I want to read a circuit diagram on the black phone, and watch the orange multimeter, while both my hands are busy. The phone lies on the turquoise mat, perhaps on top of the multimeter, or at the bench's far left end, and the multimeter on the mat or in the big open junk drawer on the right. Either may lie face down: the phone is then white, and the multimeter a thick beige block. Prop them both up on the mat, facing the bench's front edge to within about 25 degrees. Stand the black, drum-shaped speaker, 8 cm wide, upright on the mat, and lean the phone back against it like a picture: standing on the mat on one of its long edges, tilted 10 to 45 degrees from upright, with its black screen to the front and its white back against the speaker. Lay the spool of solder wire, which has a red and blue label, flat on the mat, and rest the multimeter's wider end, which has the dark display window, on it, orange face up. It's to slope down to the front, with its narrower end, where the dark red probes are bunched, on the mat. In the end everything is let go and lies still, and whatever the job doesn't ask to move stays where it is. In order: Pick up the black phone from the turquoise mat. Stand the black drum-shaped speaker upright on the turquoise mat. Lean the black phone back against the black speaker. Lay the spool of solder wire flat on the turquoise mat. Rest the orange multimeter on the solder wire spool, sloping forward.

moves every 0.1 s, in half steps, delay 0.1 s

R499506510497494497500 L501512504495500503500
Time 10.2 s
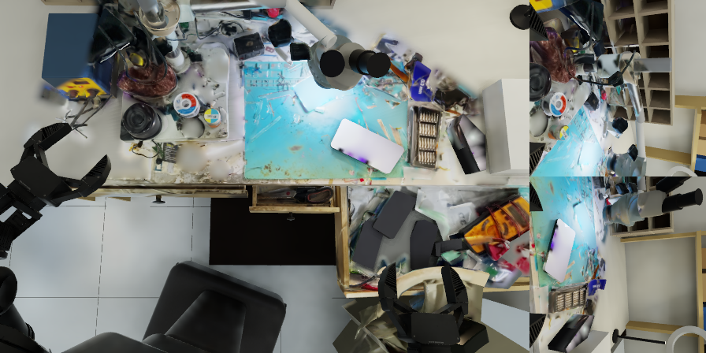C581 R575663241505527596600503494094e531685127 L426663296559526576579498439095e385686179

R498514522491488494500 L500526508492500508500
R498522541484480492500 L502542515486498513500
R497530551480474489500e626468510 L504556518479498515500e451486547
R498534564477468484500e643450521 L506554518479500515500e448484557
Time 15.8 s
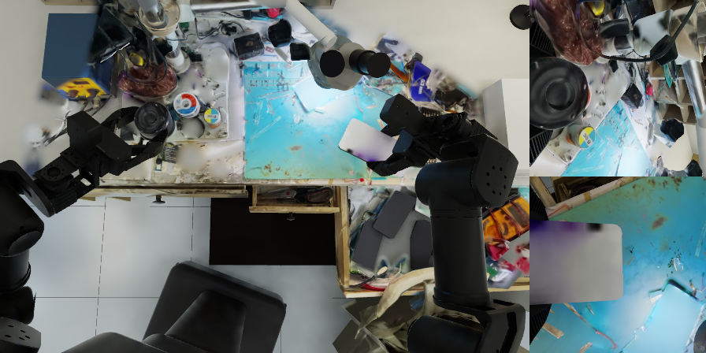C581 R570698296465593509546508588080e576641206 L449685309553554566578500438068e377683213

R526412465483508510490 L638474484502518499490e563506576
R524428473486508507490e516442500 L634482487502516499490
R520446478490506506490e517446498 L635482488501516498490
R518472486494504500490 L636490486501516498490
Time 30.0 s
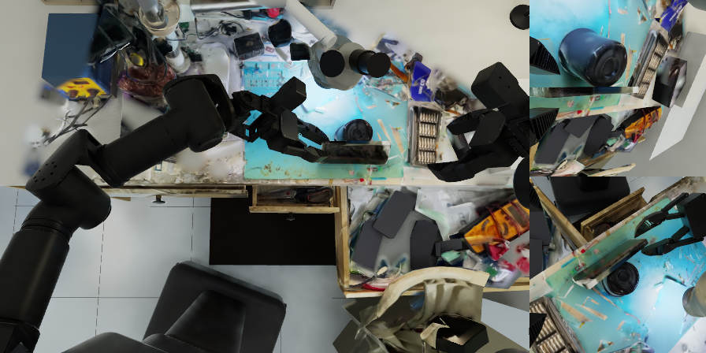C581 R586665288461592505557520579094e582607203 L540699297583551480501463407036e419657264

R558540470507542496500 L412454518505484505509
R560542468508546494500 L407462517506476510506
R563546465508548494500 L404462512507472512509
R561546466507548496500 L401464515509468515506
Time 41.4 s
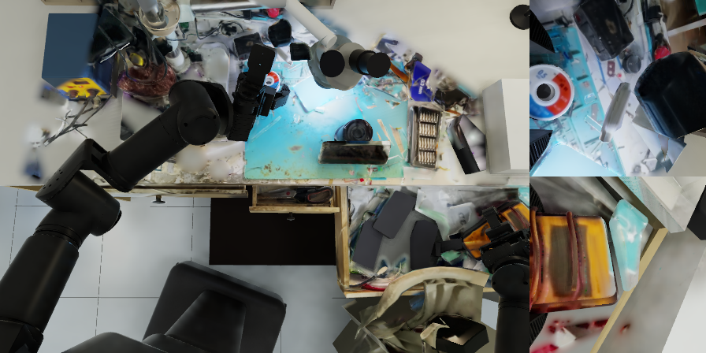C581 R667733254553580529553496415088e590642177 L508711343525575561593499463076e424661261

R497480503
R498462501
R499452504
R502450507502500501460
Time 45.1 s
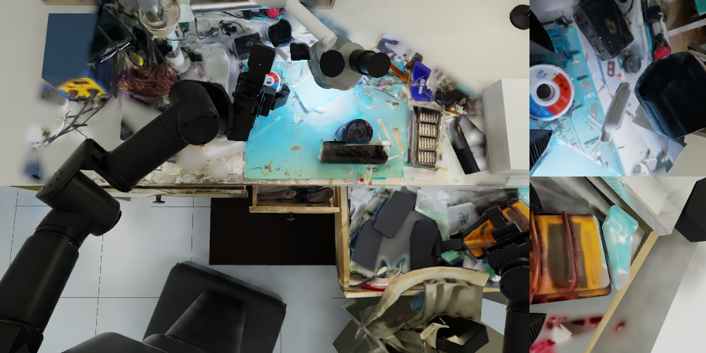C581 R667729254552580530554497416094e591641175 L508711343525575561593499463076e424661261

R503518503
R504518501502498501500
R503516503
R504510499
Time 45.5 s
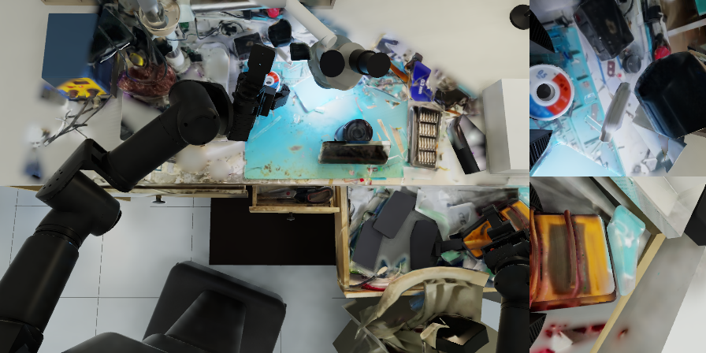C581 R667733255551580531555498417094e590643178 L508711343525575561593499463076e424661261

hold
R502500501501500498460
R499500502501500498460
R500500500500500500460
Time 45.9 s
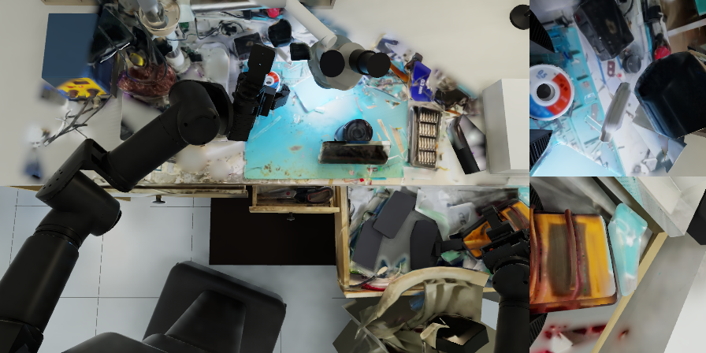C581 R667734255551580532555498417089e590643178 L508711343525575561593499463076e424661261

R501500498500500500460
R501500498500500500460
R501500498500500500460
hold
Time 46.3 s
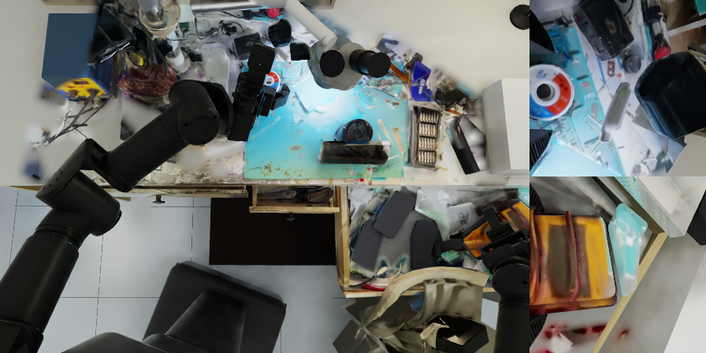C581 R667734255551580532555498417089e590643178 L508711343525575561593499463076e424661261

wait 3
R502494501
R501486502
R501480502
R502474509
R504480509
R503486511
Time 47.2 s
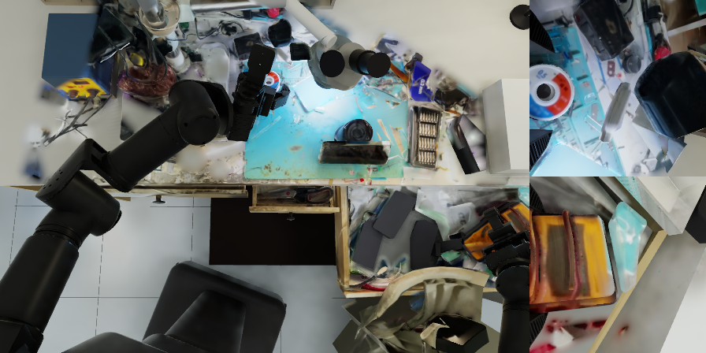C581 R667732254551580531555497417088e591642177 L508711343525575561593499463076e424661261

R502490509
R502490509
R502490509
R502492507
R503494505
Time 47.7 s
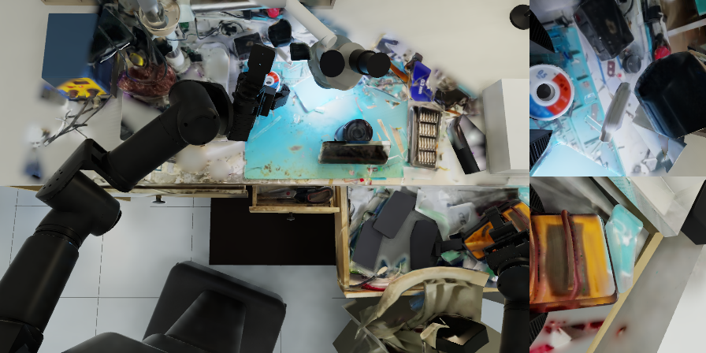C581 R667731255551580531555497417088e591642177 L508711343525575561593499463076e424661261

R501496502
hold
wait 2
R500494500
R500488500
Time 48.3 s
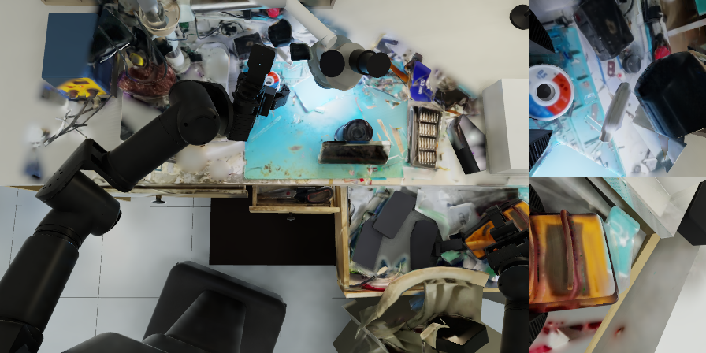C581 R667730255551580532555498417088e591641177 L508711343525575561593499463076e424661261

R500484500
R500484500
R498494499
hold
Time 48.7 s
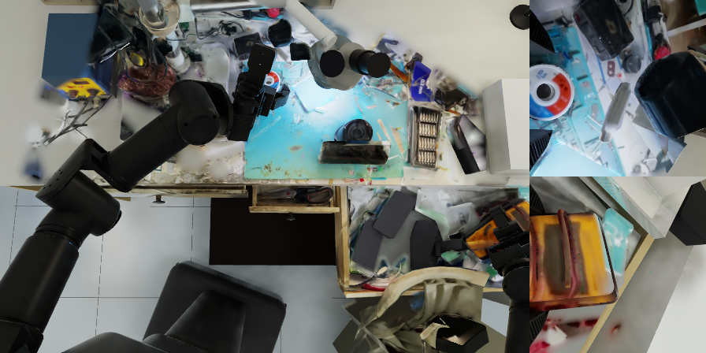C581 R667728255551580532555498417087e591640176 L508711343525575561593499463076e424661261

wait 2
R498506499
R498512499
R500516500
R501516498
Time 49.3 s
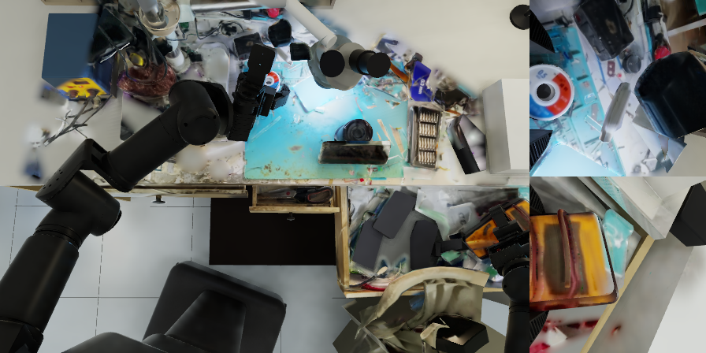C581 R667728256551580532555498417086e591640176 L508711343525575561593499463076e424661261

R501512496
R499510496
R499508496
R499508496
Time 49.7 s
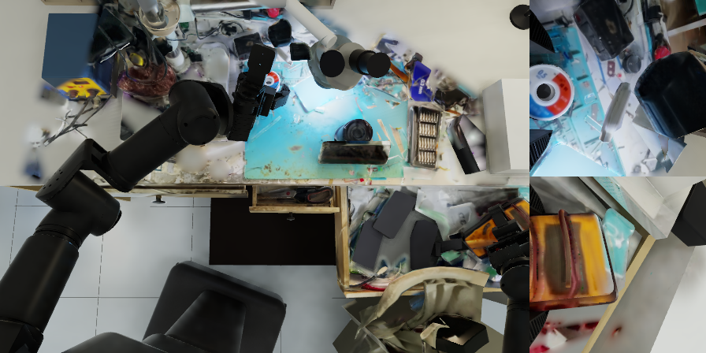C581 R667729256551580532555498416086e591641177 L508711343525575561593499463076e424661261

R499508496
R499506496
R499504498
hold
hold
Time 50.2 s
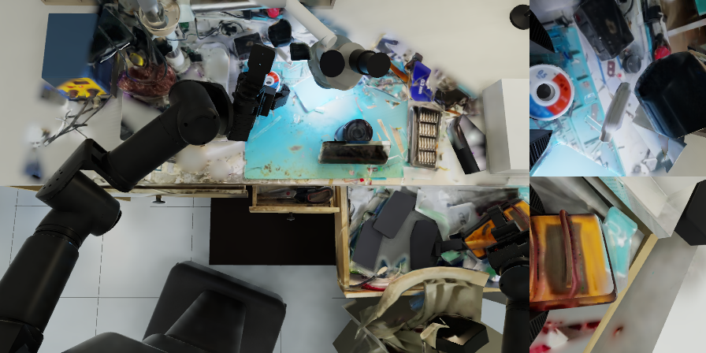C581 R667730255551580532555498417086e591641177 L508711343525575561593499463076e424661261

hold
R500500500500500500506
hold
hold
hold
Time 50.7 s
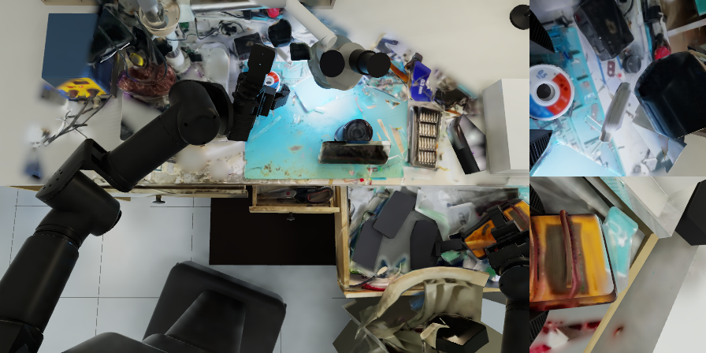C581 R667730255551580532555498417086e591641177 L508711343525575561593499463076e424661261

hold
hold
hold
hold
hold
R500500500500500500508
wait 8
R500500500500500500490
hold
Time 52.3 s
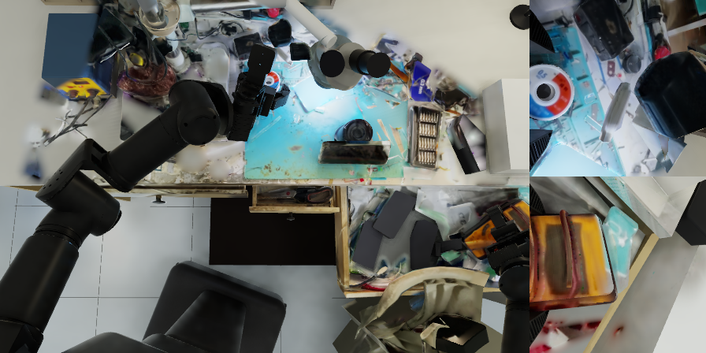C581 R667730255551580532555498417086e591641177 L508711343525575561593499463076e424661261

hold
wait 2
R500498500501500498490
R498496499501500496490
R498494499503500495490
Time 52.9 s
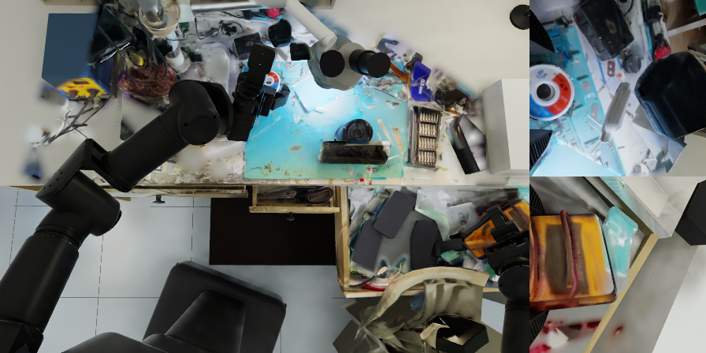C581 R667730255552579532555497417086e591641176 L508711343525575561593499463076e424661261

R498492499505500495490
R496492499505500495490
R497490497503500495490
R498492499503500495490
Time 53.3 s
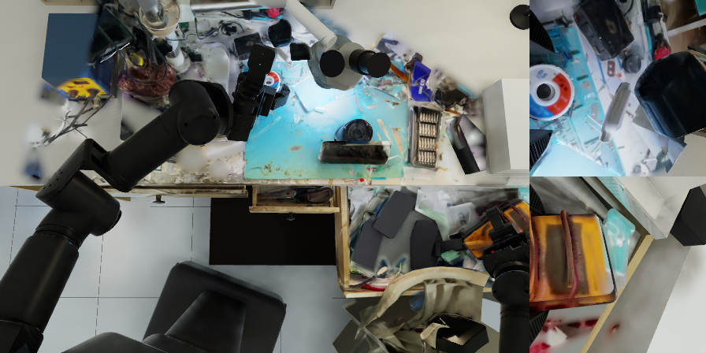C581 R667729255555576534555497417086e592641172 L508711343525575561593499463076e424661261

R500492500505500495490
R500494500
R500496500
R500496500
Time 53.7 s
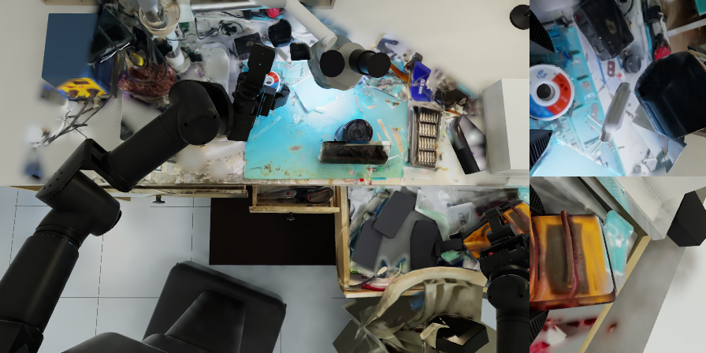C581 R667728255557574536555498417086e592641170 L508711343525575561593499463076e424661261

R502496501
R502496501
hold
hold
hold
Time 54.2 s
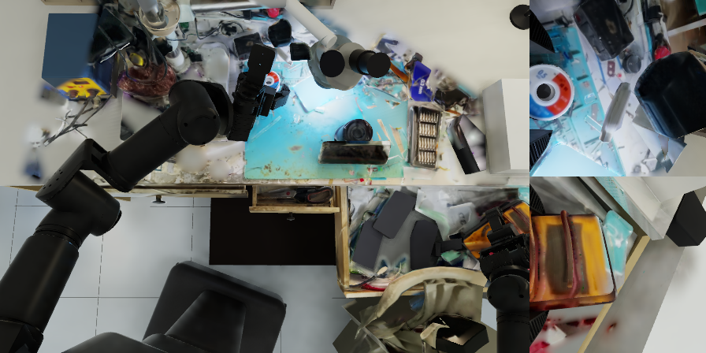C581 R667728255557574536555498417086e592641170 L508711343525575561593499463076e424661261

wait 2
R499504502497500503490
R501508502494500507490
R503510505494500509490
R503512503494500509490
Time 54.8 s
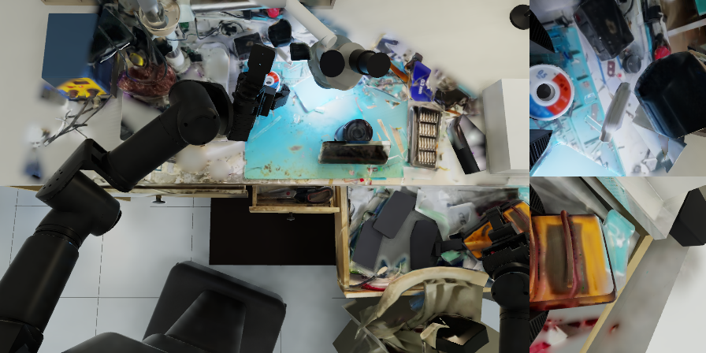C581 R667728255554577534555498417086e592641172 L508711343525575561593499463076e424661261

R504512501494500509490
R504512501494500507490
R504508501495500505490
R502508499495500505490
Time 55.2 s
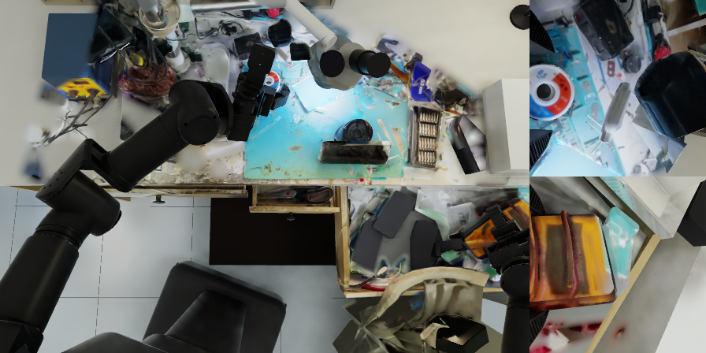C581 R667731255550581531555498417086e590641178 L508711343525575561593499463076e424661261

R502504499
hold
R499502498500500500514
R498504499500500500509
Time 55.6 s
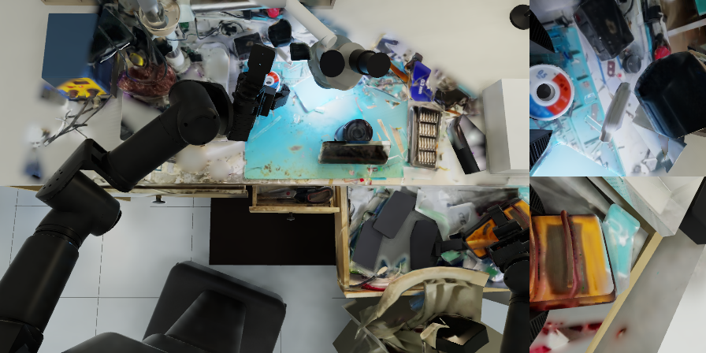C581 R668731256549582530555498417087e589642181 L508711343525575561593499463076e424661261

R499504498500500500507
R499504498
R498504499
hold
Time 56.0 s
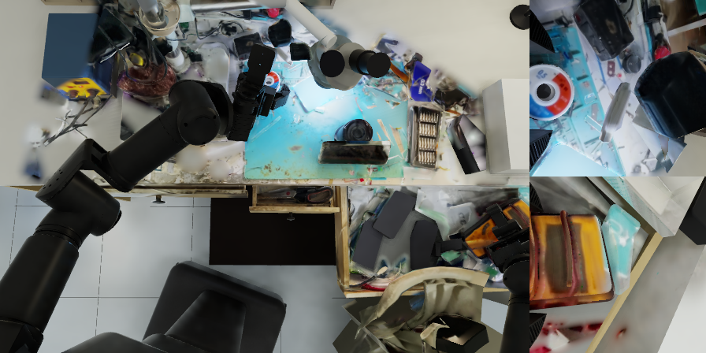C581 R668731255549582530555498417094e590642181 L508711343525575561593499463076e424661261

hold
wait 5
R498504499
R498508499
R500510500
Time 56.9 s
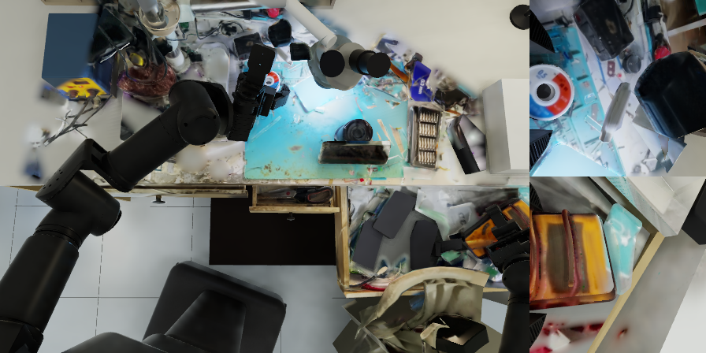C581 R667732255548582530555498417094e589642181 L508711343525575561593499463076e424661261

R500510500
R502508499
R502506499
hold
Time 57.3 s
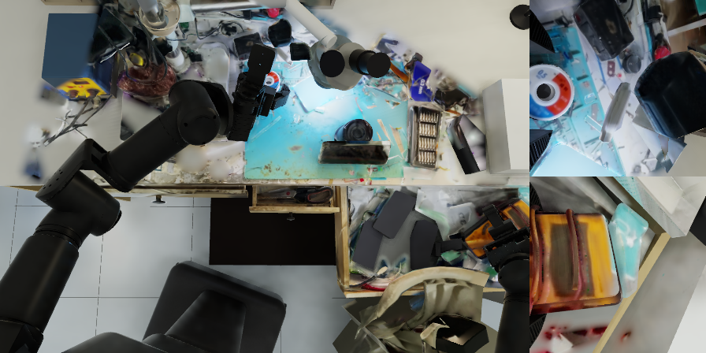C581 R667734255548582530555498417094e589643182 L508711343525575561593499463076e424661261

hold
R502498501500500500460
R502498501500500500460
R502498501500500500460
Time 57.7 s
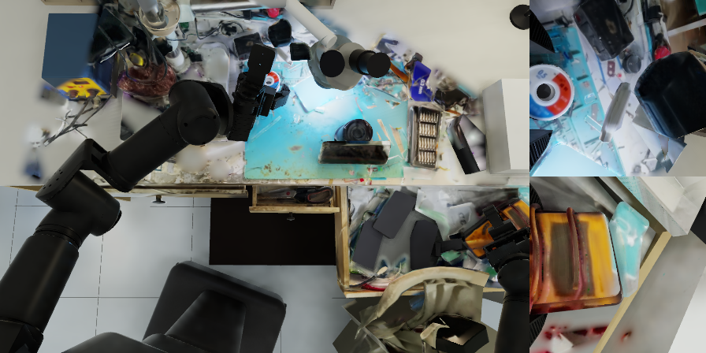C581 R667734255548582530555498417089e589643182 L508711343525575561593499463076e424661261

R502496501500500500460
R502494501501500498460
R502494501501500498460
R504496499
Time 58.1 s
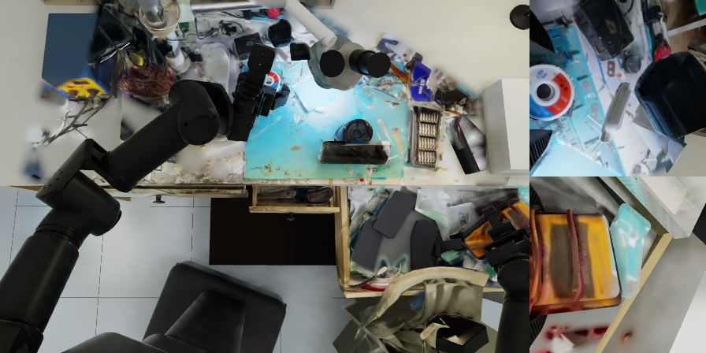C581 R667734255548582530556497417088e589643182 L508711343525575561593499463076e424661261

R504494501
R504494501
R504494501
R504496501
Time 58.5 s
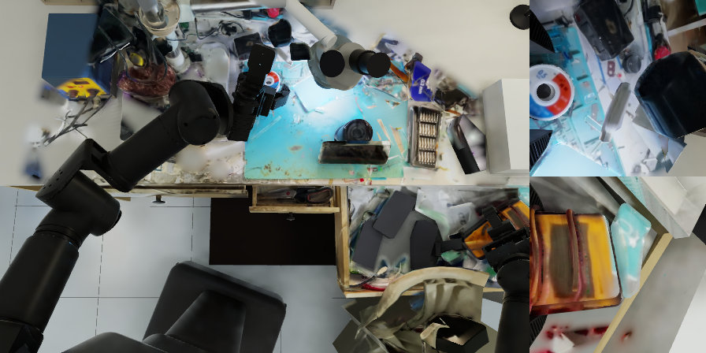C581 R667734255549582530556497417088e589643181 L508711343525575561593499463076e424661261

hold
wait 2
R500496500
R500494500503500497490
R500492500506500493490
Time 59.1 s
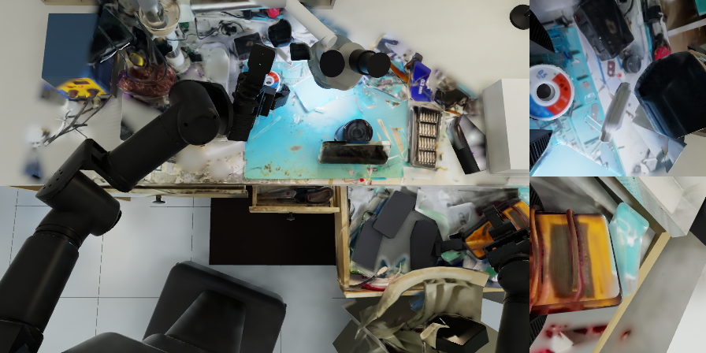C581 R667733255549582530555497417088e589643180 L508711343525575561593499463076e424661261

R497494497506500493490
R492492498504500493490
R492490498506500491490
R492492500506498491490
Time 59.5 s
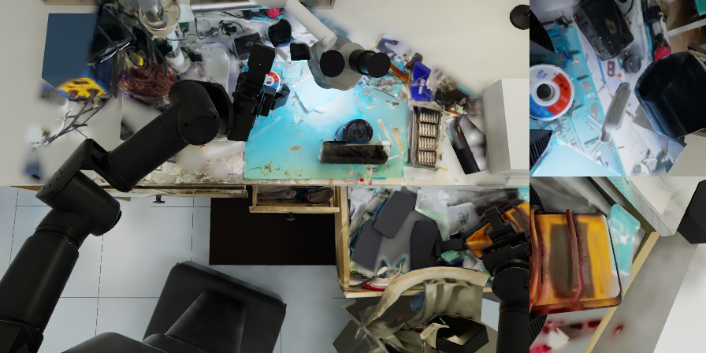C581 R667731255554577533555498416088e591642174 L508711343525575561593499463076e424661261

R493494496504498493490
R494494498503498495490
R497496497503500495490
hold
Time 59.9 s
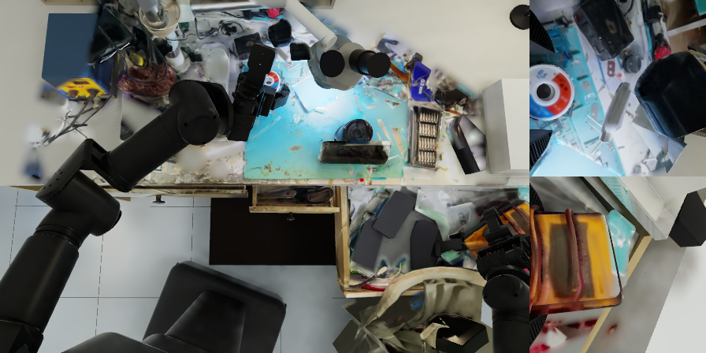C581 R667729255558573536555498416088e592642170 L508711343525575561593499463076e424661261

R496502499
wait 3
R502500501
R504498501
R509496506
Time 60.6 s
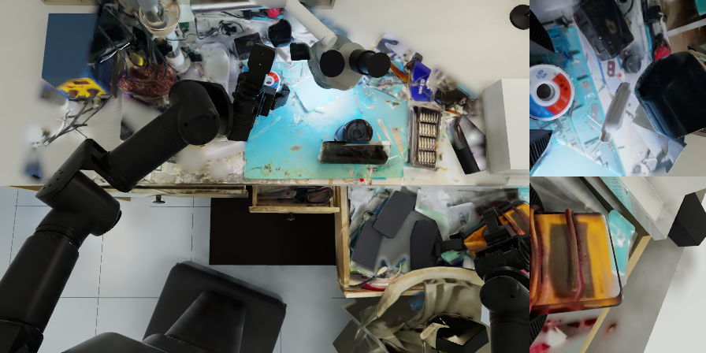C581 R667729254559572536555498416088e592642169 L508711343525575561593499463076e424661261

R510494511
R511494513
R513494512
R513494512
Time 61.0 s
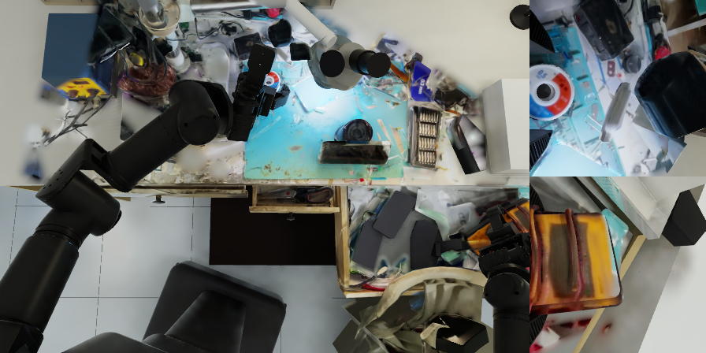C581 R669728256559572537555498416088e591642171 L508711343525575561593499463076e424661261

R514494510
R511496507
R507498506
R503502503
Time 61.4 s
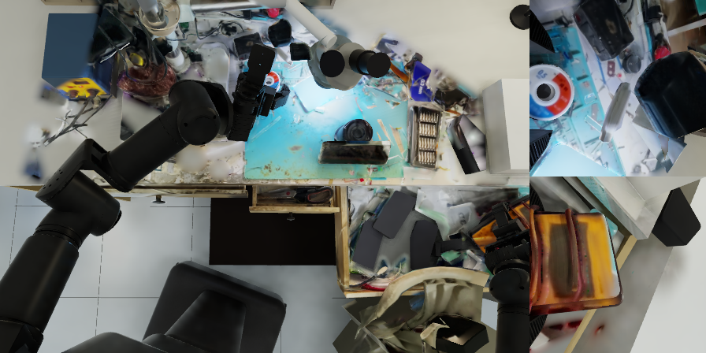C581 R671727258559572537555498416088e591643175 L508711343525575561593499463076e424661261

hold
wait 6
R500496500
R500492500
R500484500
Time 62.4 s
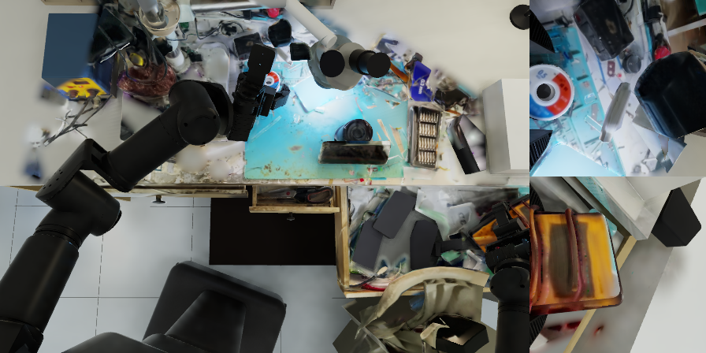C581 R671727258559572537555498417088e591642175 L508711343525575561593499463076e424661261

R500478500
R500474500
R501472502
R501476502
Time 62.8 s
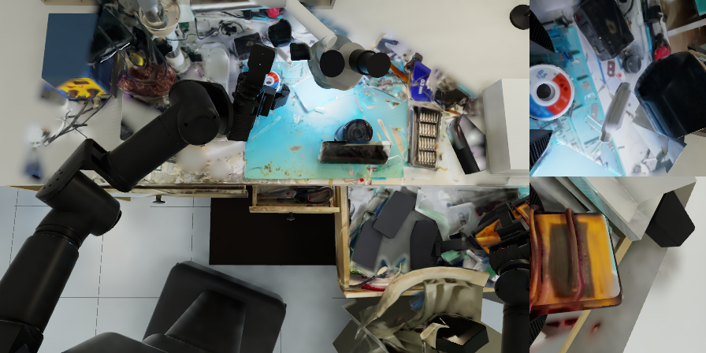C581 R671723258559572536555497417088e592641173 L508711343525575561593499463076e424661261

R501478502
R500488500
R502494501
hold
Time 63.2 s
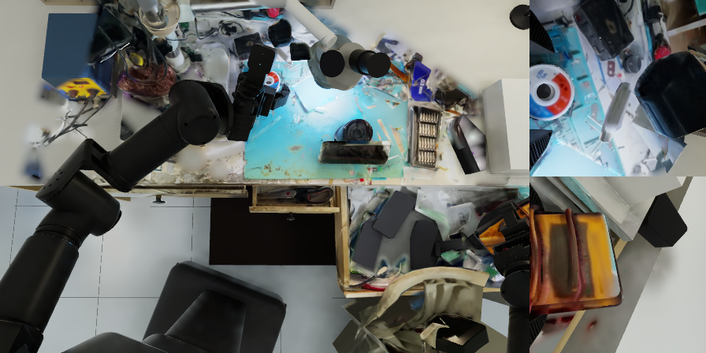C581 R671720258559572536555497417088e593639172 L508711343525575561593499463076e423661261

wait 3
R499474502499500504490 L496478491
R500450500497500505490 L493458480
R505420503497500505490 L485436469
R501416502496500507490 L480428460
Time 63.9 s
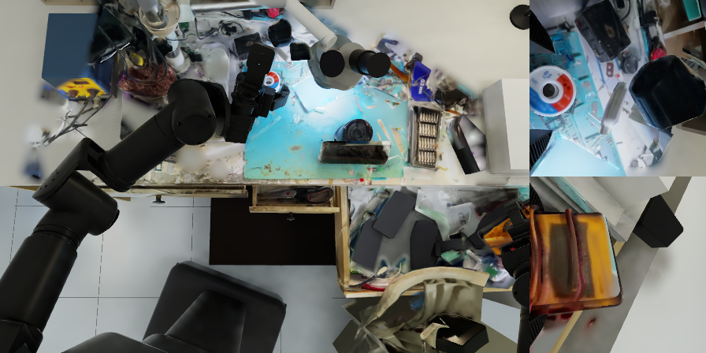C581 R671715257556575535555497417088e593636172 L506705340525575561593500463076e421661261

R495410505498498508490 L463436445
R491410504496498507490 L449450433
R458422503497492503490 L435470423500502500508
R426436506500484500490 L434474421501502498508
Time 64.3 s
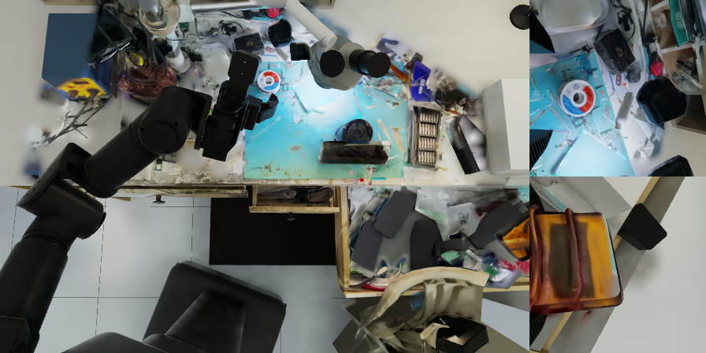C581 R669698257552579533556497417088e595629169 L498693328525575561593500463077e412665258

R399462500501478498490 L430480420500500500511
R385476503501476498490 L429480417500500500507
R381484506501474498490 L432480420500500500508e393476489
R382484508501476496490 L433480425500500500506e378444501
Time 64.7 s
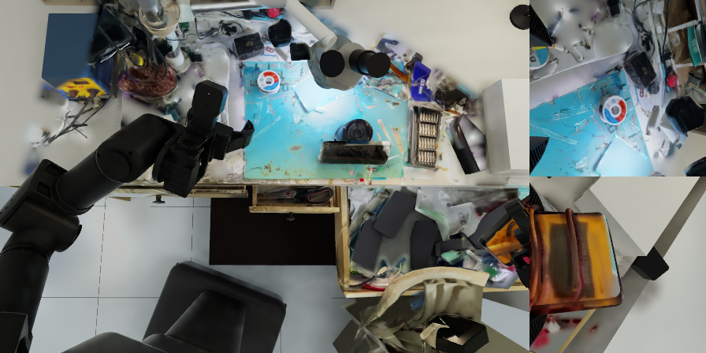C581 R649690258547578540567497426088e596624157 L484688312525575561593499463088e398669252

R383486513501478496490 L447484441501502502506
R381490519501478498490 L467488452
R382494523500480500490 L484496475
R386496524500482500490e498518506 L492500492
